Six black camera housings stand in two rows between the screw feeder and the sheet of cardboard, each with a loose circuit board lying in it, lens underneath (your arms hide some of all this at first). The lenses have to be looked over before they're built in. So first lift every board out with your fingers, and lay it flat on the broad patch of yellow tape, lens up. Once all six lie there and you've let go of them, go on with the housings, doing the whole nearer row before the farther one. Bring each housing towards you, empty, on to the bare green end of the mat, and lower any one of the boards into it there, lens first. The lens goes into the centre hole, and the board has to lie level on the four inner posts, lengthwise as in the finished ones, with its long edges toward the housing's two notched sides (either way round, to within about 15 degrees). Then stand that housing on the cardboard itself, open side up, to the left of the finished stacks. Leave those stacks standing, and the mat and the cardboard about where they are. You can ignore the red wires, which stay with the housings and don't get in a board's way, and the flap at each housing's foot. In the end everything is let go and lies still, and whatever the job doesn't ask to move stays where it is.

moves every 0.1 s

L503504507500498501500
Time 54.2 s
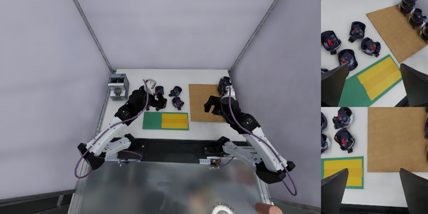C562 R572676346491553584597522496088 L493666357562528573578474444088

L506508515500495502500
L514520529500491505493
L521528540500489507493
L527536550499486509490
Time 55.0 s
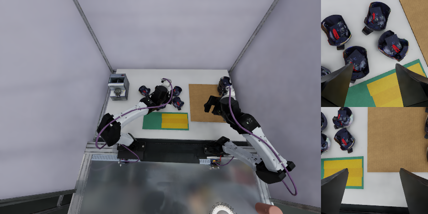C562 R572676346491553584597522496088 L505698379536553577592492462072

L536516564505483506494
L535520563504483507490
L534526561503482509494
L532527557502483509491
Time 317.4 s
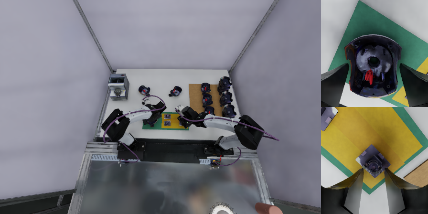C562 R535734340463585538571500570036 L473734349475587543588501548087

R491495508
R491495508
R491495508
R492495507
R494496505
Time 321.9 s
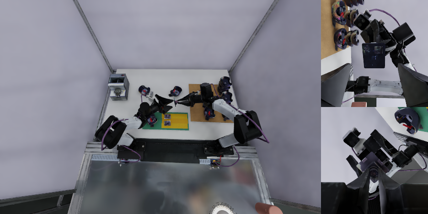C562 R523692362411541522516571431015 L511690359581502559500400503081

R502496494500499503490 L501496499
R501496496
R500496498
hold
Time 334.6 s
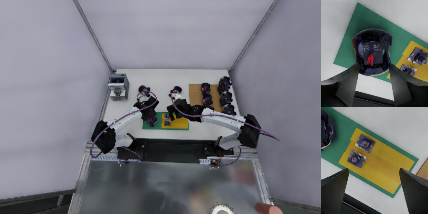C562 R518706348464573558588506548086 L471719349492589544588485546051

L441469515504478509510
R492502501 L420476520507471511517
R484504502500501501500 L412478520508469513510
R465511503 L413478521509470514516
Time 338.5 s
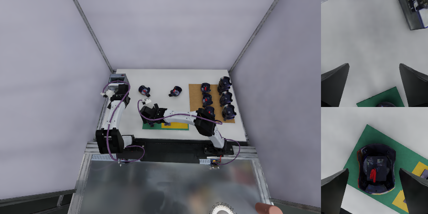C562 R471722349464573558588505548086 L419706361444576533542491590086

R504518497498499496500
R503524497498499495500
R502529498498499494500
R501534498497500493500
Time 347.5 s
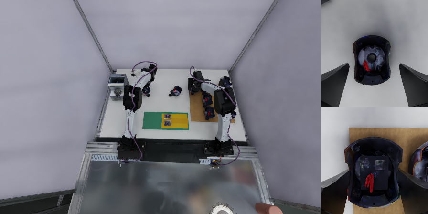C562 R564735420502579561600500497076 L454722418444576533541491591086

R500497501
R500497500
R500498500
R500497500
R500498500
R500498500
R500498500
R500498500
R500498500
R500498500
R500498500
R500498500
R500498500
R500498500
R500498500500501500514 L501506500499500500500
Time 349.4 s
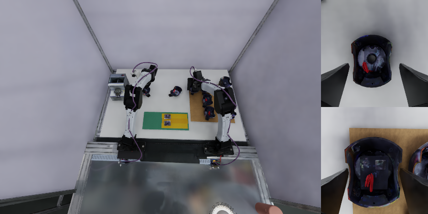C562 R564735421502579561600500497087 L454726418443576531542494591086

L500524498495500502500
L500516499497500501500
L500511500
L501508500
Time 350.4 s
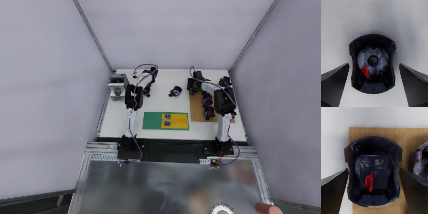C562 R564735420502579561600500497087 L454730418443577529542497591086

R500498501 L500514499497500501500
R500498501 L500513499497500501500
R499498501 L500511499
R500498501 L500506500498500501500
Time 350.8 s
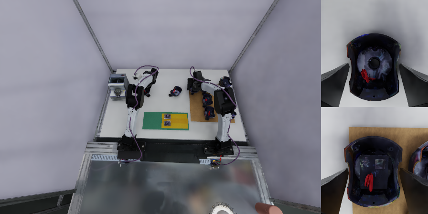C562 R564735420502579561600500497087 L454735417442577526542501591086

R500498501 L500504501
R500498501
R499498501
R500498501 L499499498
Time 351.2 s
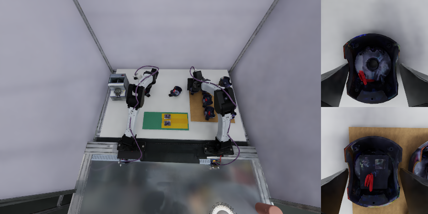C562 R564735420502579561600500497087 L454736418442577526542501591086

R500498501 L499498498
R499498501 L500498498
R500498501 L500498499
R500498501
R500498501
R500498501
R500498501
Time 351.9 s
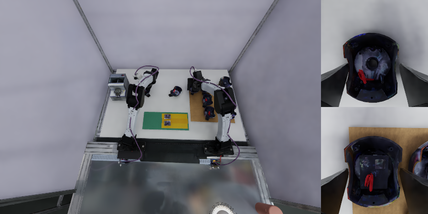C562 R564735420502579561600500497087 L454735418442577526542501591086

R500498501
hold
hold
hold
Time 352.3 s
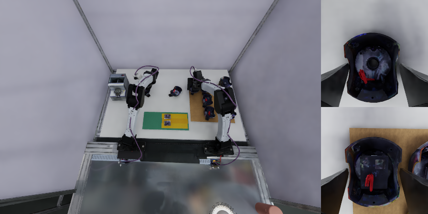C562 R564734421502579561600500497087 L454736418442577526542501591086

hold
hold
R500492499502500501500 L499500500501500500478
R500483499503500501500 L499500500500500500478
R500469498504500501500 L499500500500500500483
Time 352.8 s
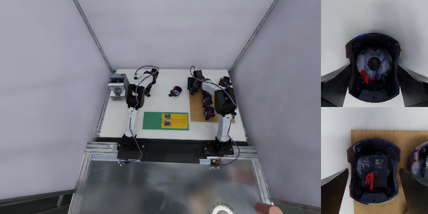C562 R564731421502577563600500497087 L454736418442577526542501591075

R500460496504500501500 L499500500500500500489
R493459488502496501500 L499492498499500500489
R485460483501492501500 L498484496498500500489
R466474466499482500486 L498467496
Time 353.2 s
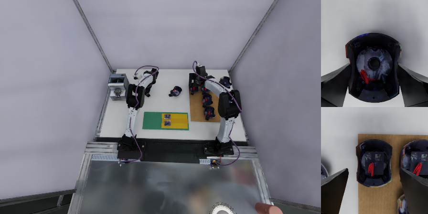C562 R564716419499573568600502499086 L454735417441577525542503591075

R449487452497473499486 L498452497
R434501438495466498479 L500440497501501500490
R429513429492463497488 L502436493502502499490
R433517429491463497481 L505449481502505499490
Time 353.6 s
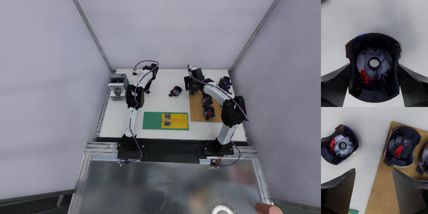C562 R547708404480573566596501528062 L455723418442577526542501591075

R438518429491464497488 L509460471503509499490
R441516432493465497482 L513472458503513499490
R442514433494466497490 L516482452503516499490
R450521443495473497490 L519490448504518498490
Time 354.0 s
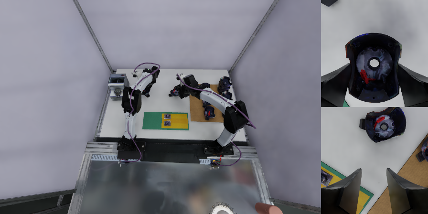C562 R528706386461574555582501557043 L457716403444577530551504586075

R459529452495480497500 L520494445504519498490
R474537464494489497500 L522496438504521498490
R483538474495494497500 L524496433503523497490
R489531483496497498500 L524497428503524497490
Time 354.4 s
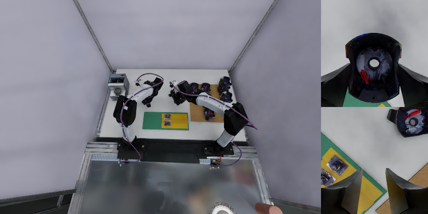C562 R521711376456576547574501567041 L463717381451577541567504574075

R491527489497498499500 L524499426502523497490
R494523492 L523501428502522497490
R495523493497500499500 L522504431501521498490
R496522493497500499500 L518514446502516496490
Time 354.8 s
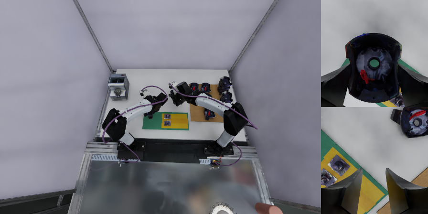C562 R520712375455576547573501568041 L472716358465577554584501554075

R497522493497500499500 L513523458503511495490
R497522493496500499500 L505532477503504495490
R497522493496500498500 L503535490504501494490
R497519494497500498500 L503529499505499494490
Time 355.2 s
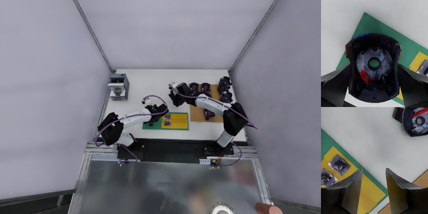C562 R519713374455576546573502568041 L472725349470577556588500547075

R497516496 L503524502505499494490
R500514498 L503515502504500496490
R502510500 L502511502503500497490
R502504501 L501507501
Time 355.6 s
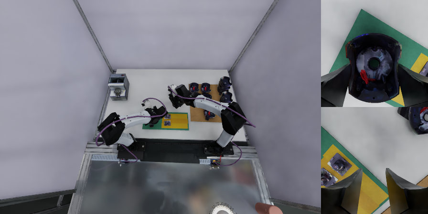C562 R519717373456578545573502568041 L473729349473577558588495548076

R501499502 L499506501
R501498502 L498505500
R501498501 L498505499
R500498501 L497508499499500502490
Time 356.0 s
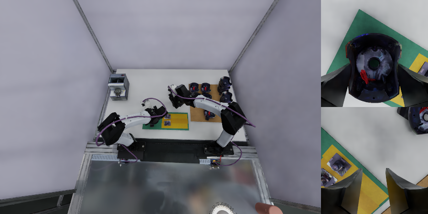C562 R519717373456578545573502568041 L474729349474576559588494548076

R500498501 L497511499498500504490
R500498501 L497513499497500505490
L497514499496500506490
L499510500498500504490
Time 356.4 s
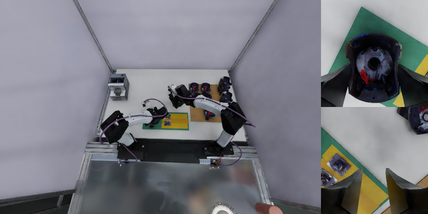C562 R519717373456578545573502568041 L473733349470577556588499548076

L500507501
L502503502
L502501502
L501501502
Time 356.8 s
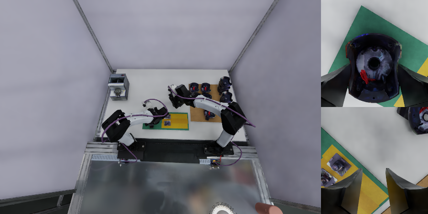C562 R519717373456578545573502568041 L473734349470577556588500548076

hold
hold
hold
hold
hold
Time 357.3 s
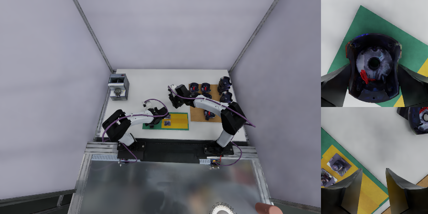C562 R519717373456578545573502568041 L473734349469577556588500548076

hold
hold
hold
hold
hold
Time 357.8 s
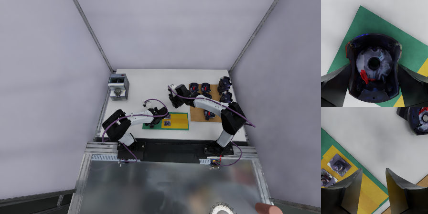C562 R519717373456578545573502568041 L473734349469577556588500548076

L500500500500500501514
L500500500499500501513
L500500500499500501511
hold
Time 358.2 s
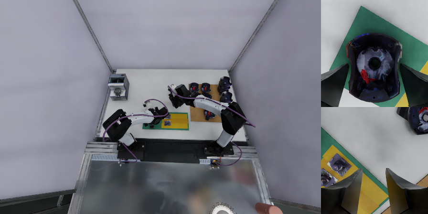C562 R519717373456578545573502568041 L473734349469577556588501548087

hold
L501498500
L501498500
hold
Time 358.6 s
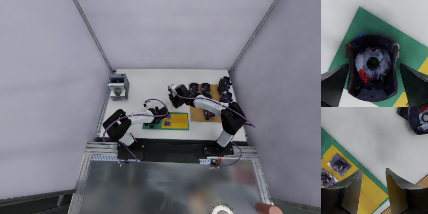C562 R519717373456578545573502568041 L473734349469577556588500548087

hold
L499494499502500497500
L499488499504500494500
L498477498507500490500
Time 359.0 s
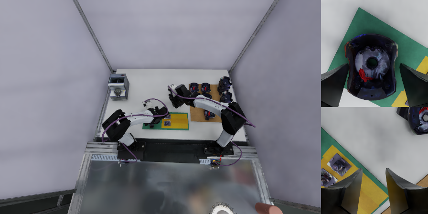C562 R519717373456578545573502568041 L474732350471576558588497548087

L495470496509500487500
R494502493499499501500 L492463493506500490500
R487505487499498501500 L489460492502501495500
R473511472499494500500 L473469495499501499500
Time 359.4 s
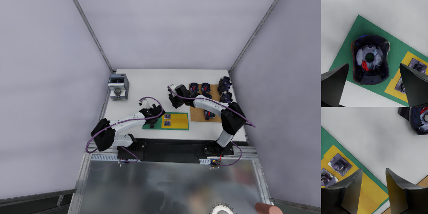C562 R517717372456578545572502569041 L473719349480574564587483547087

R460517457498492500500 L460475500499502500500
R457524453497491500500 L450488500
R463530456495493499500 L451499497498504501500
R481535473495497497500 L464511492495506503500
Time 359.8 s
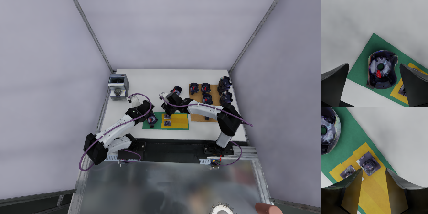C562 R504721358451579537563503578041 L458711351478572566583479551087

R495536487495501495500 L477514493494507503500
R502529496496503496500 L490512496495507501500
R504522498497503497500 L496511497497506500500
R503514498 L500510498498506499500
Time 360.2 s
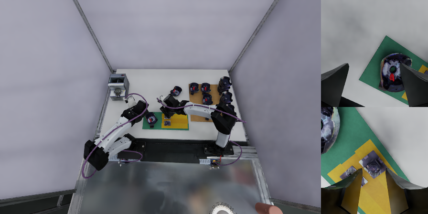C562 R503728356455583534563503577041 L452713350476573564585484550087

R502508499 L503509498499505498500
R502507499 L504508499499504498500
R502507499 L504508500499503498500
R502507499 L504508500499503498500
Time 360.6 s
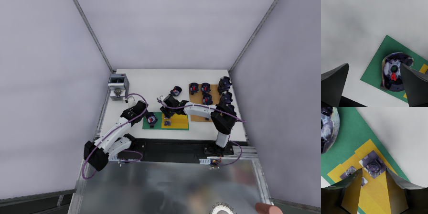C562 R503728356455583534564503577041 L452713350477574564586484549087

R502507499 L504508500499503498500
R502513499499501499500 L504507500500502498500
R503518498498501497500 L503504500
R503519498498501496500 L503500501
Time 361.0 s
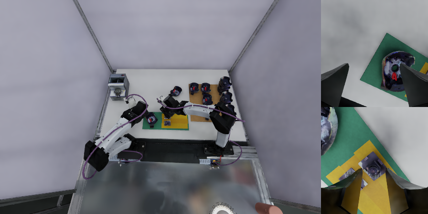C562 R503730357456583534564503576041 L453715349479575563587484547087

R502515498498500497500 L502498501
R501508499
R500502499
hold
